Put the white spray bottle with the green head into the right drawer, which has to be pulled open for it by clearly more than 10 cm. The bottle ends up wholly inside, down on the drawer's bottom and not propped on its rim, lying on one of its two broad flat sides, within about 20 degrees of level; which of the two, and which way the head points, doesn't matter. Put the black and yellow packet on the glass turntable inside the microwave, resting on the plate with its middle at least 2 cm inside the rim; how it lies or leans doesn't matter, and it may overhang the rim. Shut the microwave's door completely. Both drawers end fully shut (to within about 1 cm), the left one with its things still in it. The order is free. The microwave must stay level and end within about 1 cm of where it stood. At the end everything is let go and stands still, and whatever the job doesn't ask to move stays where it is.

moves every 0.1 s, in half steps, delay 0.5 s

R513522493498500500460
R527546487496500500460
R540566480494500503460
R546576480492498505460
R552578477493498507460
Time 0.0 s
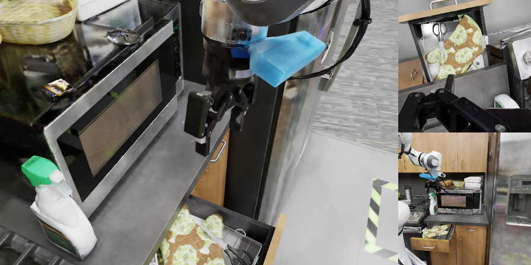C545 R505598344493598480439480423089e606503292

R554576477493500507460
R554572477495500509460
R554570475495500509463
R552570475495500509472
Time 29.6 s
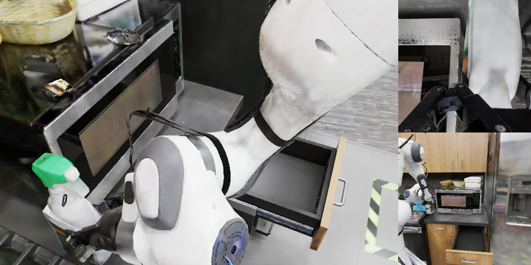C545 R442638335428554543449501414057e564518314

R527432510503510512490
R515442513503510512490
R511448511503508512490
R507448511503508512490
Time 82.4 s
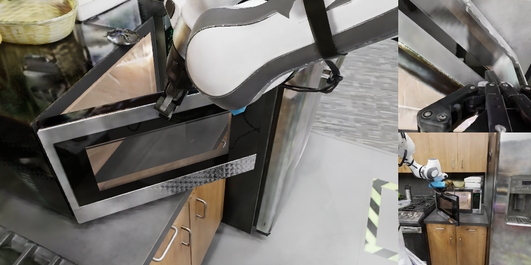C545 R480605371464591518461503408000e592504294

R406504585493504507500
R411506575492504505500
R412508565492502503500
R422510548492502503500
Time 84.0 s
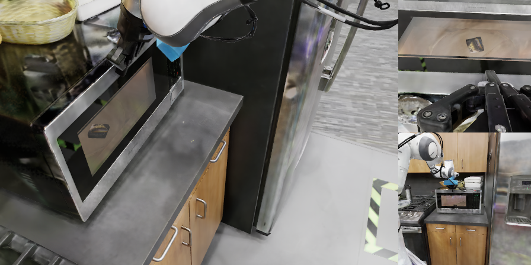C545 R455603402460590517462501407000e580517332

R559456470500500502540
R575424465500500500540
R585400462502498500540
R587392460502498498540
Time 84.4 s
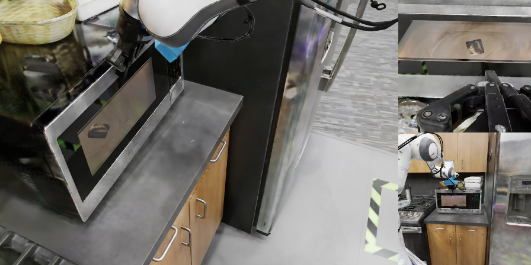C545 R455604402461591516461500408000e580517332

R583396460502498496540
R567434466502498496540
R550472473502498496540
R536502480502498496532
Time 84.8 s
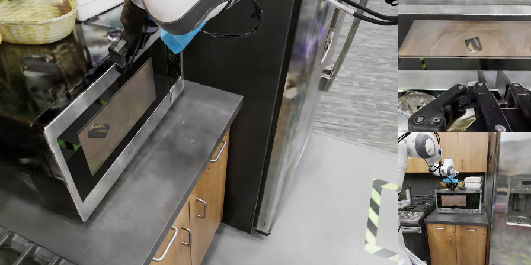C545 R459597400459590516460498408026e583514327

R527516485500498496523
R523518490498498498514
R521512492500498498505
R519506492
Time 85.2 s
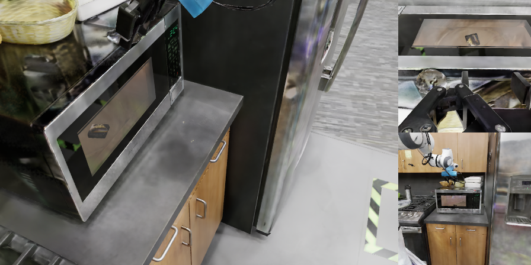C545 R466580397459590517460499408062e588508317

R513500493
R507496493
R502496496
hold
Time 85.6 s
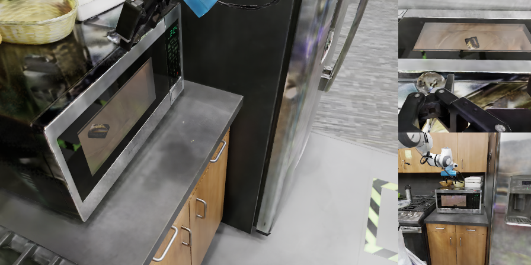C545 R468581396461590516461500408089e588507314

R496500504
R494502505
R494502505
R494502505
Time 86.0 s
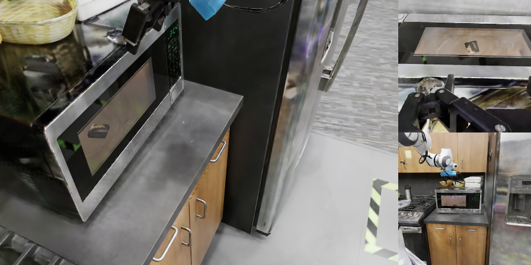C545 R470582395461591516461500408089e589507312

R494500505
R494500505
R494502505
R494502503
R494502503
R496502500
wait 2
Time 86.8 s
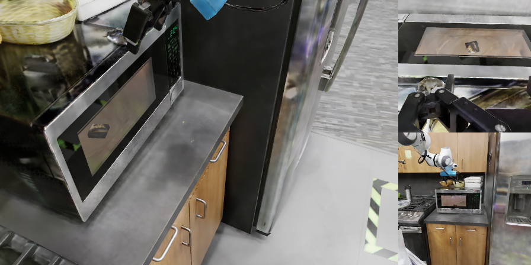C545 R471581395461591517461501408089e589507312

hold
R498496500
hold
hold
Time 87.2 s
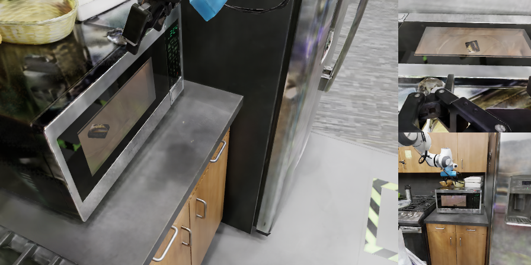C545 R470582395461590517461500408089e589507312

hold
hold
hold
hold
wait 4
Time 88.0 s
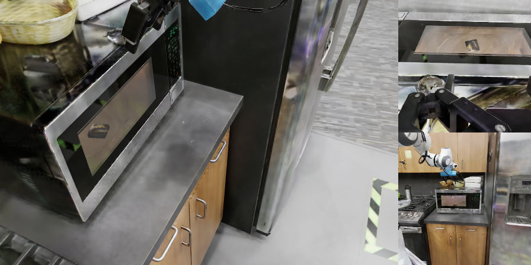C545 R470581395461590517461500408089e589507312

done
